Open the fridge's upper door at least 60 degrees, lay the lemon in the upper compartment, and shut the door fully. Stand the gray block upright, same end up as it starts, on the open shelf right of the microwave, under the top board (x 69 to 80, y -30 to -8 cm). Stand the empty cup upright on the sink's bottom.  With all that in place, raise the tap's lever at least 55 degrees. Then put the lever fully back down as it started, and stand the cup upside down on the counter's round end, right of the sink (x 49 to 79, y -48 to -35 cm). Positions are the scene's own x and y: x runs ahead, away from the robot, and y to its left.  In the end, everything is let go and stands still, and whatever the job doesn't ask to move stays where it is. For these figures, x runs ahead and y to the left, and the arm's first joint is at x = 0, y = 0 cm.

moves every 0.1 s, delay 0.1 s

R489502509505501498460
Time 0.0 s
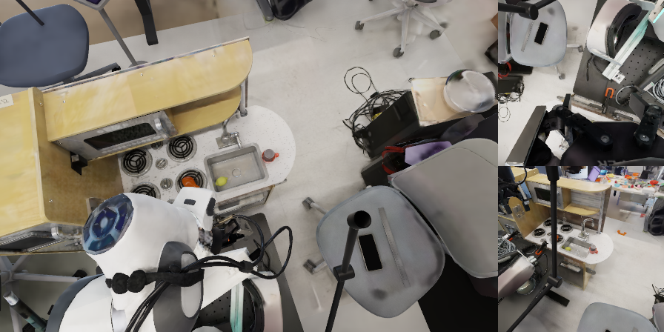C573 R488654250534593490420523444088e475560140

R479504518510503496460
R467505526514504495460
R461507529516505494461
R461507528516505494471
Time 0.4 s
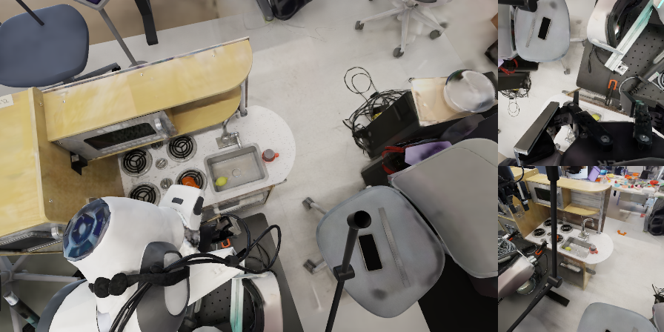C573 R482654255537593497420530449060e474559141

R460506527516506495480
R459505526517507496490
R458503526518507496500
R471502519513505497500
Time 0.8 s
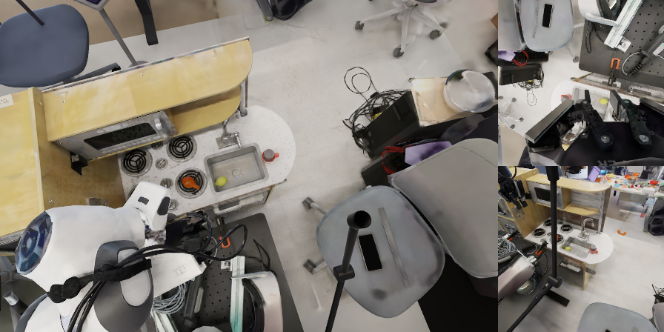C573 R469656262541591510419541459036e471558144

R470501518513505497500
R467499519514506498500
R459497521516507498500
R467497518512505498500
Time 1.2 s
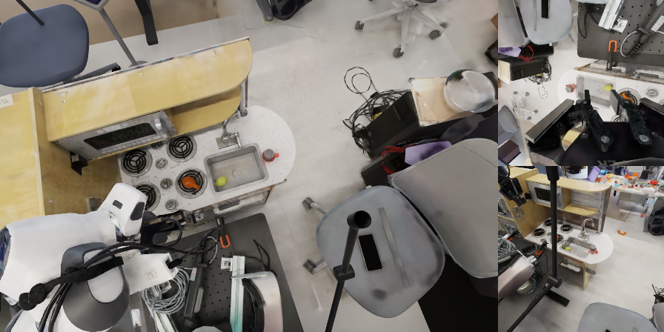C573 R459656266544588519417548470036e468557146

R464495517512505499500
R461494517513506501500
R455492517516506502500
R462493514513505501500
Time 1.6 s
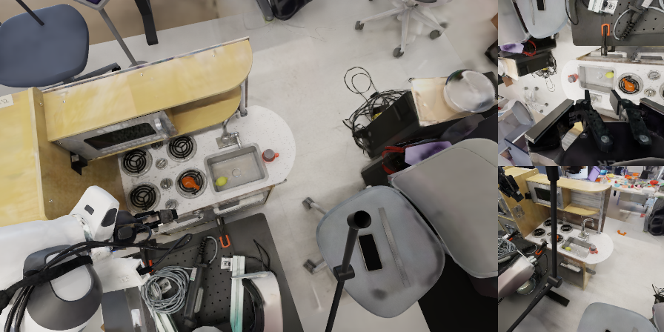C573 R449656269545585527416550481036e465556149

R461492511513504502500
R458491510513504504500
R453489509515504505500
R461491508512503504500
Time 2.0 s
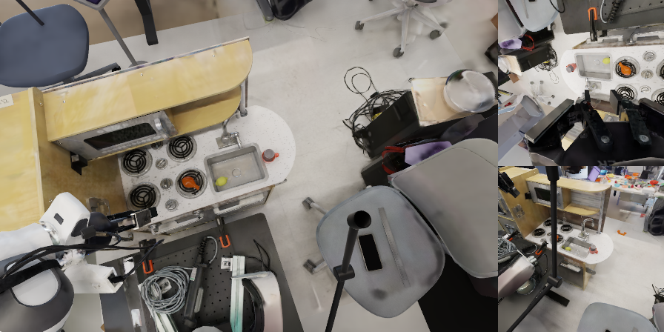C573 R437654271544582536413549492036e463556149

R460490505512502505500
R458488503513502507500
R453486501514501508500
R462488500512501507500
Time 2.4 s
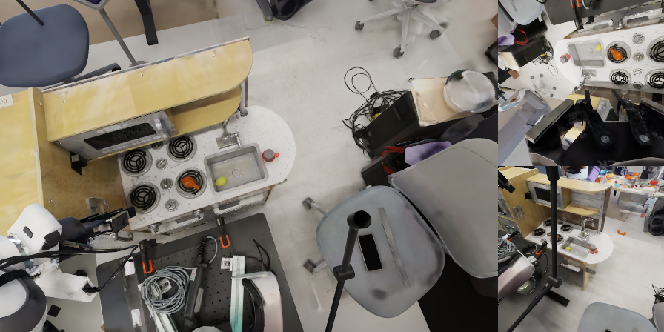C573 R425652271540580544410544500036e462556149

R462486497512500507500
R461484496513499509500
R457480494515498510500
R466482494513498508500
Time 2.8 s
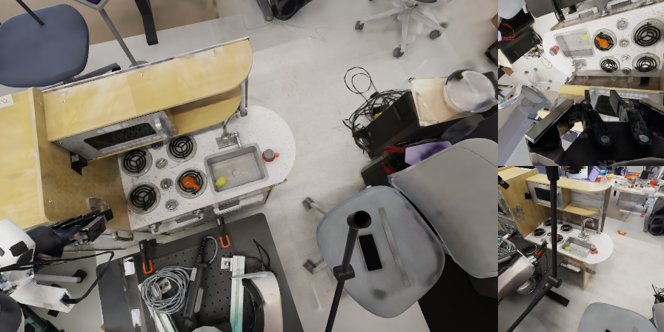C573 R412649269533579553407536504036e461557147

R466481492513498507500
R464481491514498508500
R459480490516498509500
R468482492513498507500
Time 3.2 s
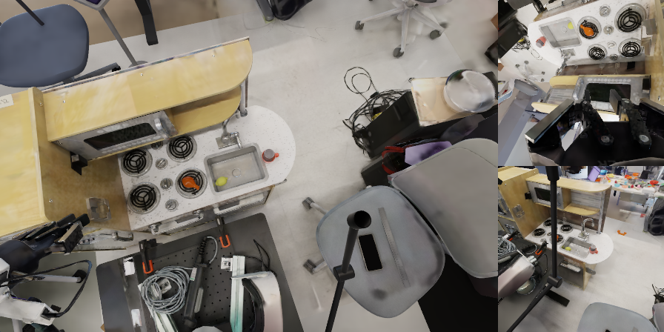C573 R401646266525575562404527506036e461558143

R467482492514498507500e499508484
R464481492515498508500
R458480490516497509500
R466483491513498507500
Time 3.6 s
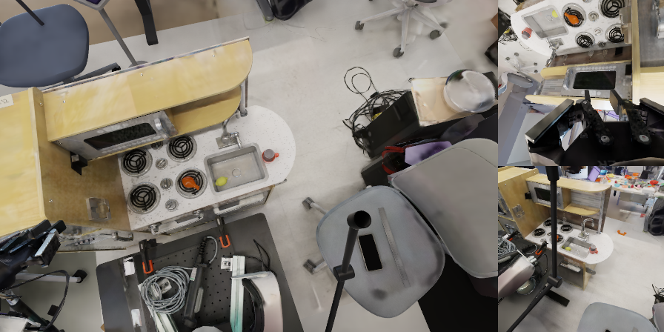C573 R390642263517569571402518506036e461560139

R466483491514498507500
R464482491515499507500
R459481490517499507500
R466483493514499506500
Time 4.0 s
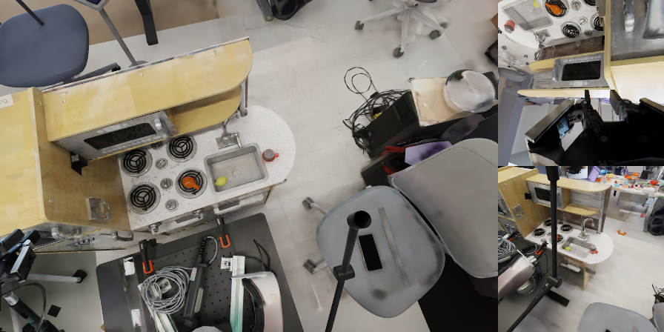C573 R379640258511561578401510506036e459563135

R465484492515499505500
R464484490516500505500
R459484487517500506500
R466485490515501505500
